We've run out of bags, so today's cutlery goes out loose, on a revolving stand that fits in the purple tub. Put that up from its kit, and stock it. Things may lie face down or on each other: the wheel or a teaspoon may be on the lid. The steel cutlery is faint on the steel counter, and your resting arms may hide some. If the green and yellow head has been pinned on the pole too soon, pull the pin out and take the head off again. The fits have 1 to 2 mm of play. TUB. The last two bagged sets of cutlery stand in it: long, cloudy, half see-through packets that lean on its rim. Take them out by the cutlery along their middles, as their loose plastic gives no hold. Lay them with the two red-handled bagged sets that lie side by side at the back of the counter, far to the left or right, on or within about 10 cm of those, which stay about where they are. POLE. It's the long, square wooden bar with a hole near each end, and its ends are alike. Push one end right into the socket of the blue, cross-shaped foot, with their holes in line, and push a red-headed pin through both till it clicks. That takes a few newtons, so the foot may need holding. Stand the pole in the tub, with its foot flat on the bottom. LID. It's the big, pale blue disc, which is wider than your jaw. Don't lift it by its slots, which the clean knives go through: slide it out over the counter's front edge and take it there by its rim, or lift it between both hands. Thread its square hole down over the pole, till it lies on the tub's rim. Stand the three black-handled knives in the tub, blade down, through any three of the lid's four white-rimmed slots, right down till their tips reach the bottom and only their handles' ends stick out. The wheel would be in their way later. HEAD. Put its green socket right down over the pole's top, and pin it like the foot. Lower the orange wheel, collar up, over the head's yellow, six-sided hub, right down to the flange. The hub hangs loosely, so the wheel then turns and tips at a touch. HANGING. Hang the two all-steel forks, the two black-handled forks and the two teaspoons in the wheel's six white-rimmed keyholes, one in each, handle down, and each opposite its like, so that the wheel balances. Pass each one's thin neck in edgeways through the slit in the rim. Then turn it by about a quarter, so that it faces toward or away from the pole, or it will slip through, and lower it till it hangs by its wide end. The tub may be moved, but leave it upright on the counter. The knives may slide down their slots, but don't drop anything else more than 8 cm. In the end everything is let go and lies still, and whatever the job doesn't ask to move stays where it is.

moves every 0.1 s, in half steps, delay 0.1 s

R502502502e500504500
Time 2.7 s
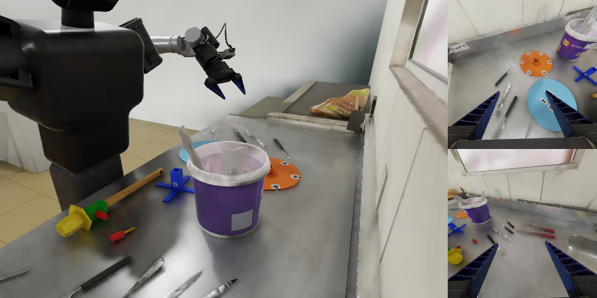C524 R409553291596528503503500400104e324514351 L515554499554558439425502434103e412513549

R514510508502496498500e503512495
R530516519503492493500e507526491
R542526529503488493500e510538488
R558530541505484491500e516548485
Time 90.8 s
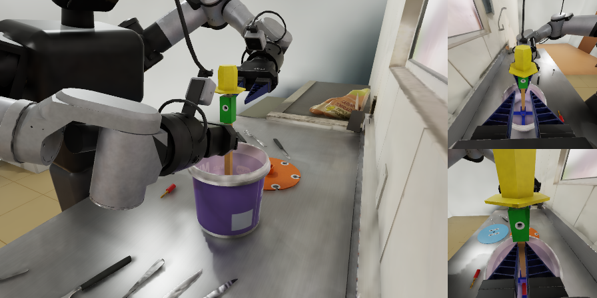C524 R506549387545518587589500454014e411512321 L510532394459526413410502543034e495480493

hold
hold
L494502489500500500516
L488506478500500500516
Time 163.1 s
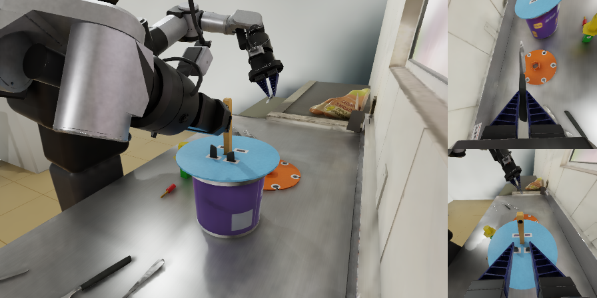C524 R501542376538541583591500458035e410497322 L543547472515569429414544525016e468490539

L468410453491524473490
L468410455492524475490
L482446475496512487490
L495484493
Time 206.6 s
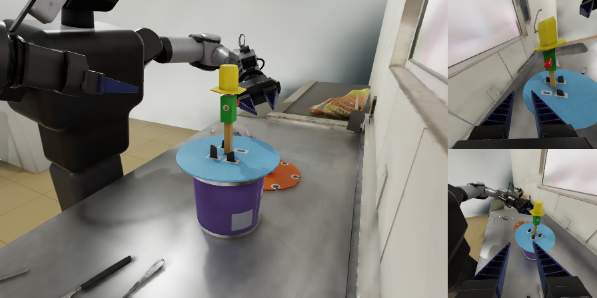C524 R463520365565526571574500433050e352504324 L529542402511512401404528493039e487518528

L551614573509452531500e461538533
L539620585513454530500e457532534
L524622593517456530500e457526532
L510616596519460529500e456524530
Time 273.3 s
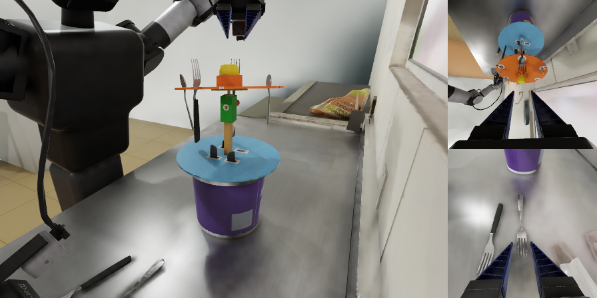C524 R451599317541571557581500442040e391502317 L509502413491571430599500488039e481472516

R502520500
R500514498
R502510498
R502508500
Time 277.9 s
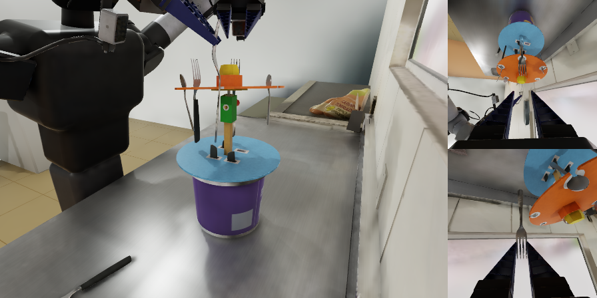C524 R501503353571570490515499599023e385460338 L509502413491571430599500488039e481472516

R503520520
R503512520
R503506520
R503502518
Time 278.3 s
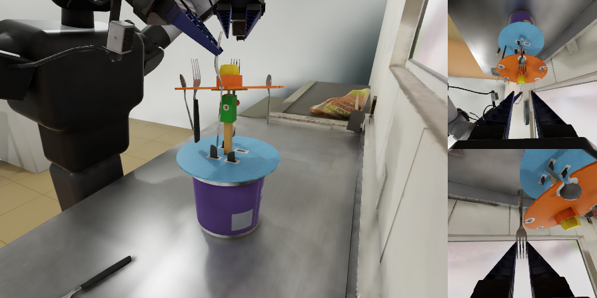C524 R502506357570570490515499599023e387459339 L509502413491571430599500488039e481472516

R501502516
R502500514
R502500510
R502498510
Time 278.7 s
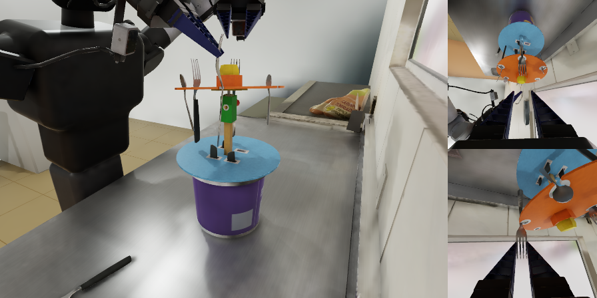C524 R502507359570571490515499599023e388458341 L509502413491571430599500488039e481472516

R502498512
R502500514
R502500512
R501498508
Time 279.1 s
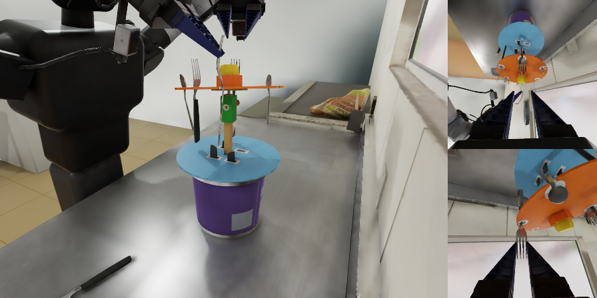C524 R502507361570571490515499599023e388457341 L509502413491571430599500488039e481472516

R501498506
R501498504
R501498504
R501498504
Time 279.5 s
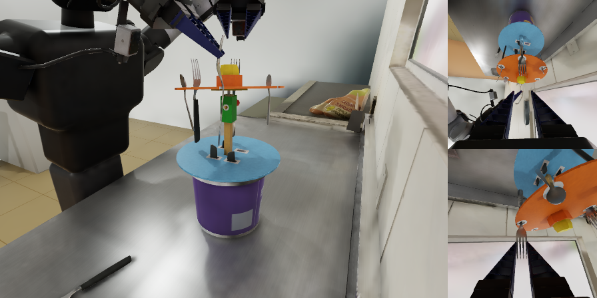C524 R502507361570571490515499599023e388457341 L509502413491571430599500488039e481472516

R501498504
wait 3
R485498505500482500490
R469498507500466500490
R463504506502464500490
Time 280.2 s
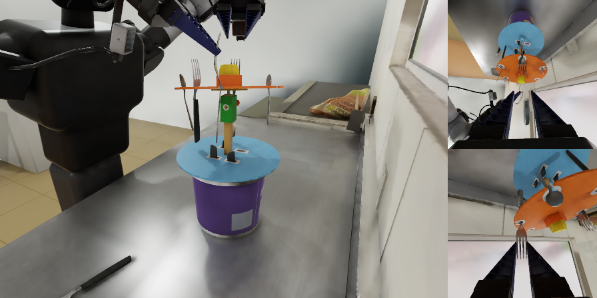C524 R500506363571570496505501600023e386460339 L509502413491571430599500488039e481472516

R464504512502464500490
R466506516502464502490
R470508515502464502490
R472512515502466500490
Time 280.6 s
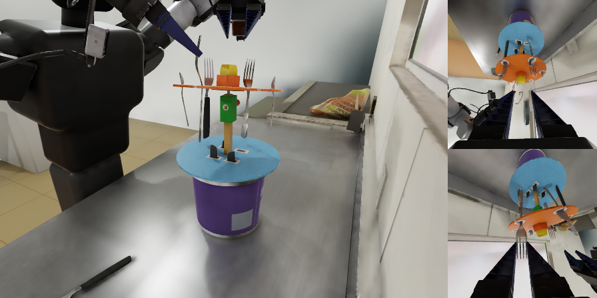C524 R492507366569571517476500597023e379468331 L509502413491571430599500488039e481472516

R475516518502466500490
R478518524500466502490
R480518524500466502490
R490510512502480500518
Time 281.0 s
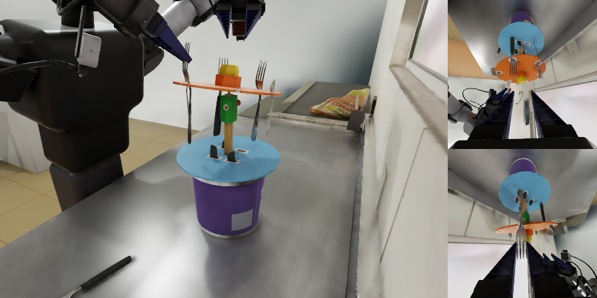C524 R487510372562571535450501587023e377473328 L509502413491571430599500488039e481472516

R500504498502498500518
R500500498500502500514
hold
hold
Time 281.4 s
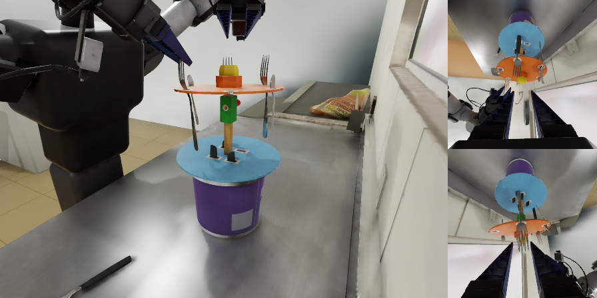C524 R486511373560570538446500584039e378474327 L509502413491571430599500488039e481472516

hold
hold
R488470492
R477438484
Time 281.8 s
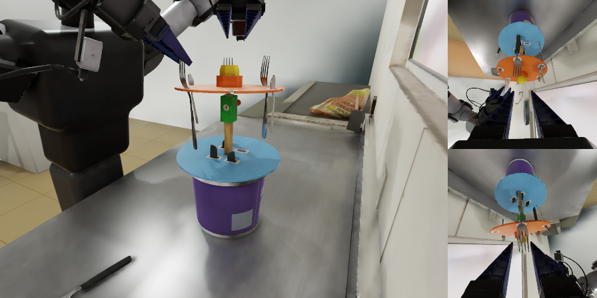C524 R485511373559571538446500584039e377473327 L509502413491571430599500488039e481472516

R476416480
R474418480
R488452490
R499484496
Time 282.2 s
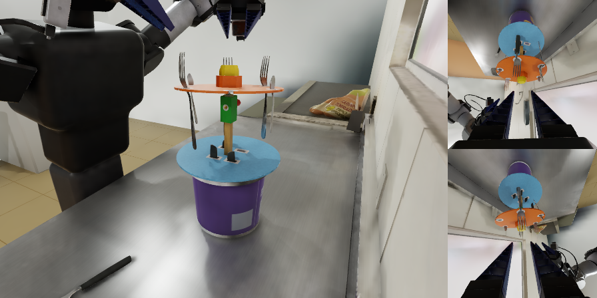C524 R480498369559571538446500584039e375473328 L509502413491571430599500488039e481472516

hold
hold
hold
hold
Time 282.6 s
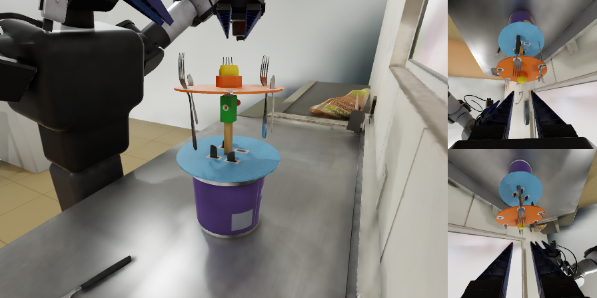C524 R480496369560570538446500584039e375473328 L509502413491571430599500488039e481472516

hold
hold
hold
hold
hold
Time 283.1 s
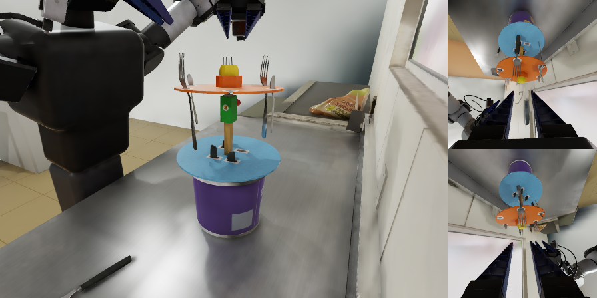C524 R480496369560570538446500584039e375473328 L509502413491571430599500488039e481472516

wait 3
R502506498505502503500e502500500
R504526485516510513500e504504497
R505556471531524527500e505510493
R505586457543538539500e506514489
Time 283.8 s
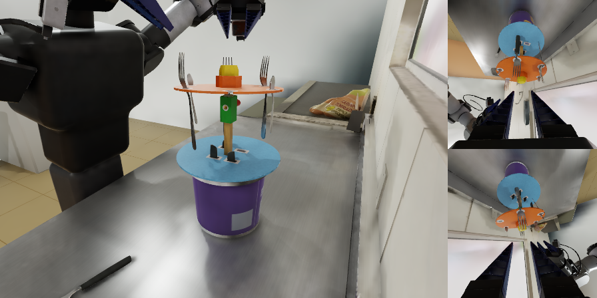C524 R480499367557571541451489587039e375473328 L509502413491571430599500488039e481472516

R499608445555548550500e506520487
R491626433565558558500e506524485
R481642424568568566500e504526485
R466656421569576570500e502528486
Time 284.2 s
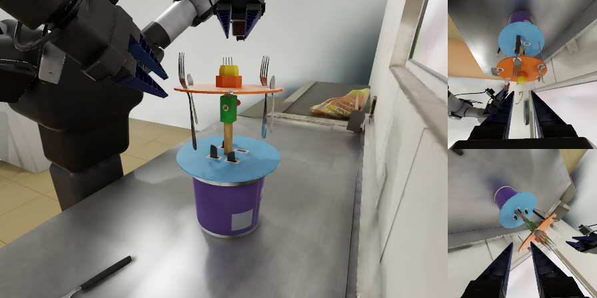C524 R480519357548571551490447584039e376477325 L509502413491571430599500488039e481472516

R449664417569582572500e498530486
R429668417567586574500e494532487
R412666422563588574500e492530487
R397660428557586572500e490528490
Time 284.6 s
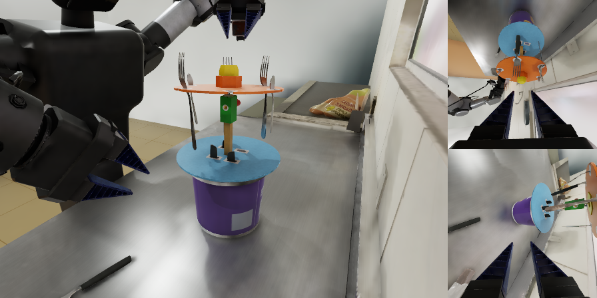C524 R467556339545566560571432521039e376484322 L509502413491571430599500488039e481472516

R385648434550582567500e488526492
R379630443543578562500e487522494
R383610455534568555500e487518496
R397586467526556544500e489514498
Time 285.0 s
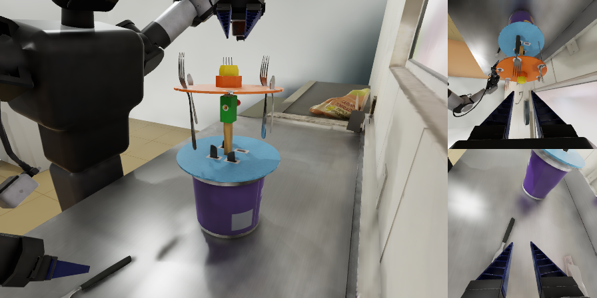C524 R447582327549567556587471459039e373488321 L509502413491571430599500488039e481472516

R419562477518542533500e491510497
R449536488510524521500e496506499
R481514495503508506500e498504498
R498502498
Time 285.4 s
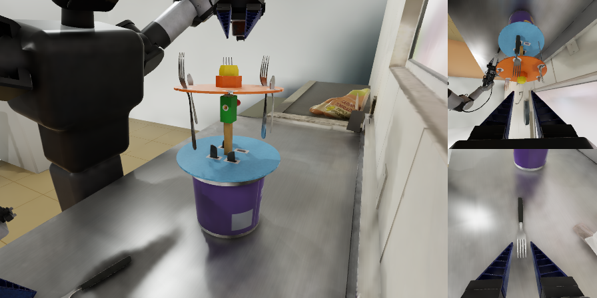C524 R430596322548571551573500432039e371490320 L509502413491571430599500488039e481472516

hold
hold
hold
R502510500
R502522502
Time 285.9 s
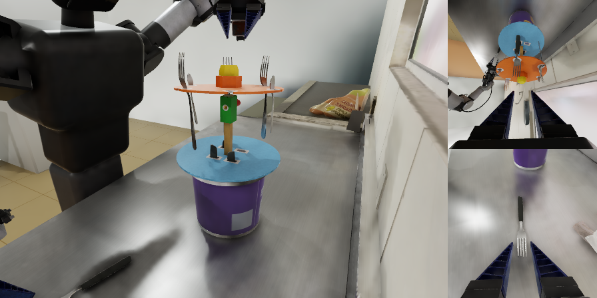C524 R430596322549571551573499431039e372491320 L509502413491571430599500488039e481472516

R496528501
R496526501
R498522498
R498518498
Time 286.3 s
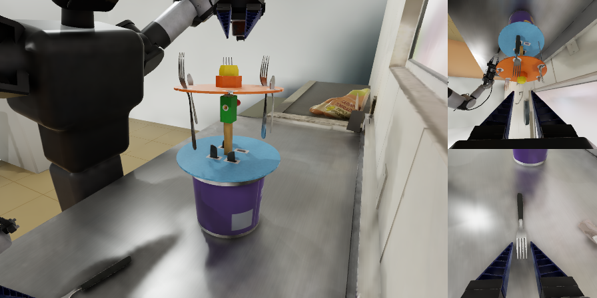C524 R430601322549571551573499431039e376492319 L509502413491571430599500488039e481472516

R500512498
R500508500
R500504500500498500461
R500502500500498502461
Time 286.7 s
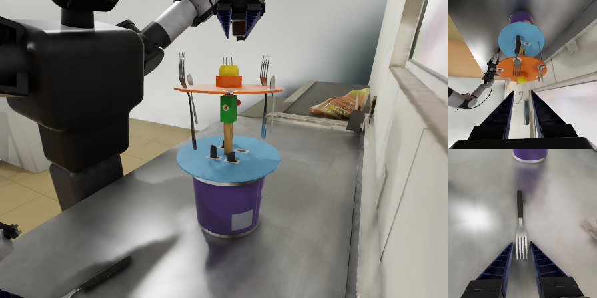C524 R430603322549571551573500431032e378494318 L509502413491571430599500488039e481472516

R500502500500500502476
R500502500500500500478
R498502498500500500478
R498500498500500500478
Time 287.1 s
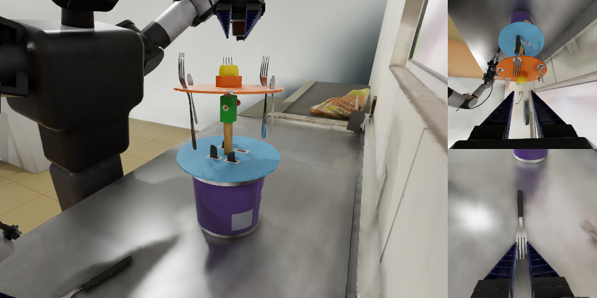C524 R430603322548571552573500432023e378494318 L509502413491571430599500488039e481472516

R500476500
R500450500
R506438501
R507438503
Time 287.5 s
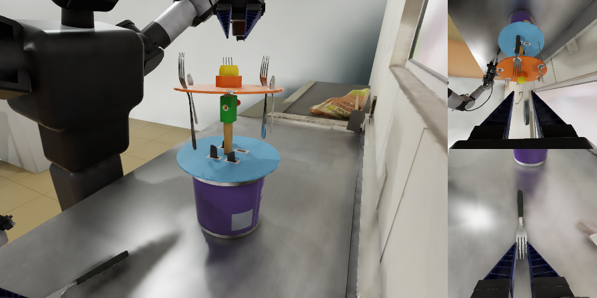C524 R429597321547572551573501432023e373491320 L509502413491571430599500488039e481472516

R507462503
R511486504
R501498504
hold
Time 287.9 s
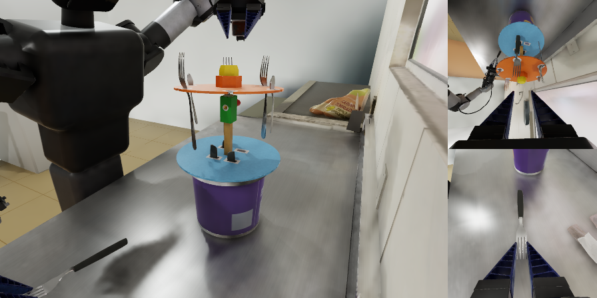C524 R430591321548571551573500432023e365491322 L509502413491571430599500488039e481472516

hold
hold
R514492500493492497490e504496499
R550472494475468486490e520484499
R601438485451440472490e541466501
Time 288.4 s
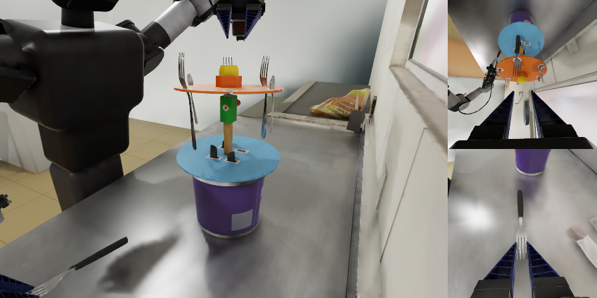C524 R432589321546573551577495437023e366490322 L509502413491571430599500488039e481472516

R647402483427416462490e556448507
R684362495410400450490e564434518
R704322520399388444490e564424530
R703294551391386443490e558420543
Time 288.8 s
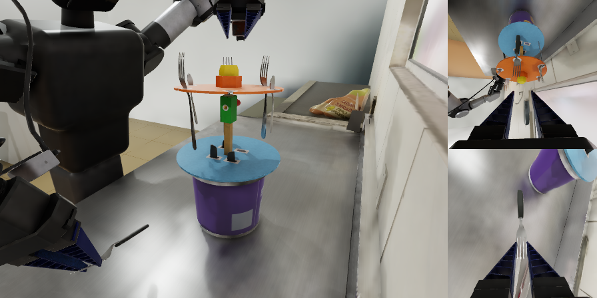C524 R463567319542585533587453512023e377479325 L509502413491571430599500488039e481472516

R690274590391390441490e547420553
R658278619397400444490e534426559
R618304634411416452490e524438557
R575350621431436465490e516454548
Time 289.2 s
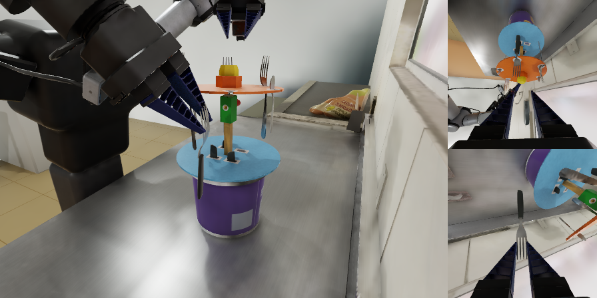C524 R500522337562579505524475594023e386464335 L509502413491571430599500488039e481472516

R540410582458462479490e507474529
R514464532484486491490e502490512
R501492508
hold
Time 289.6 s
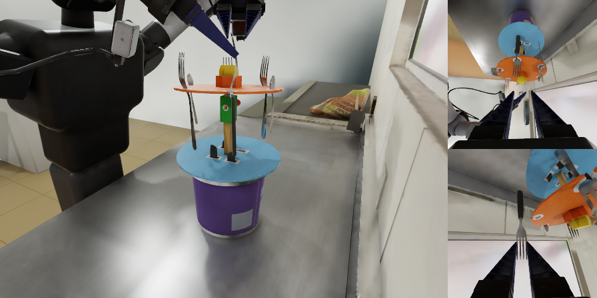C524 R507506351571570501499499600023e388458341 L509502413491571430599500488039e481472516

hold
hold
R502506510
R501514520
R498518523
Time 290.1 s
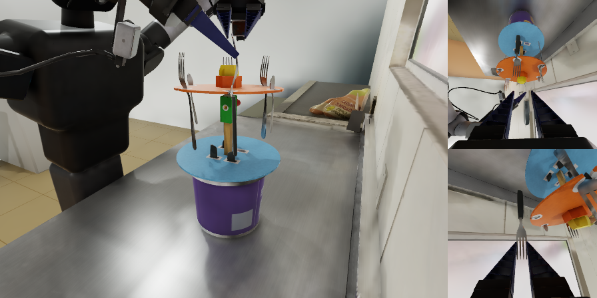C524 R507507352571570501499499600023e388458341 L509502413491571430599500488039e481472516

R497516521
R499510518
R499504518
R499502516
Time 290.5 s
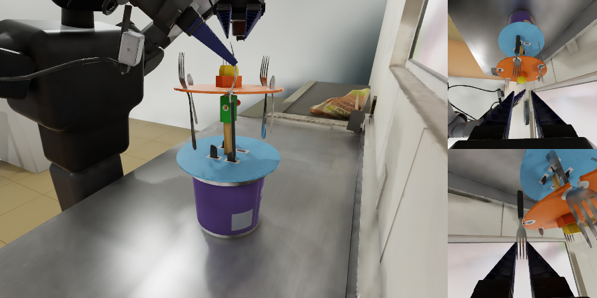C524 R507509356571570501499499600023e388456343 L509502413491571430599500488039e481472516

R500502514
R500502510
R501500506
R501500506
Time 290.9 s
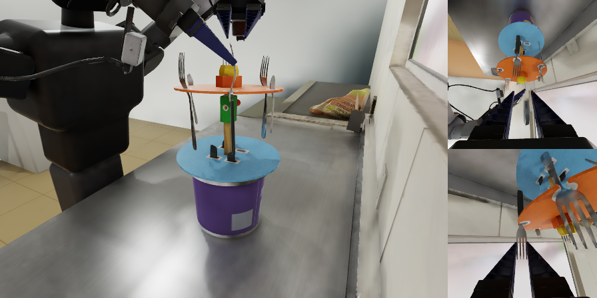C524 R507510359571570501499499600023e388455345 L509502413491571430599500488039e481472516

R499500508
R500500510
R499502508
R501502504
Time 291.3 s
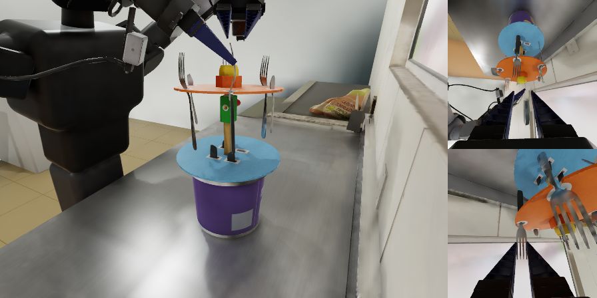C524 R507510361571570501499499600023e389455345 L509502413491571430599500488039e481472516

hold
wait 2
R486500502500486500490
R474500504500472500490
R468502505502470502490
